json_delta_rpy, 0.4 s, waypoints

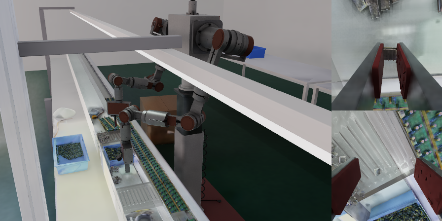R 360 -291 113, 0 1 -100, -85 52 0, 55. L 436 166 49, 0 0 -100, -12 -99 0, 12. Base. Camera 758 1536 886, -34 -87 -34, -93 37 0

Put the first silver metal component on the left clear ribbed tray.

{"right": {"position": {"x": -0.1, "y": -0.2, "z": 0.0}, "rotation": {"roll": 0.0, "pitch": -0.1, "yaw": -0.1}, "grip": 0.66}, "left": {"position": {"x": -5.6, "y": 107.4, "z": 4.2}, "rotation": {"roll": 0.0, "pitch": 0.3, "yaw": 0.2}, "grip": 0.00}, "base": {"forward": 0.0, "left": 0.0, "turn_left": -0.1}}
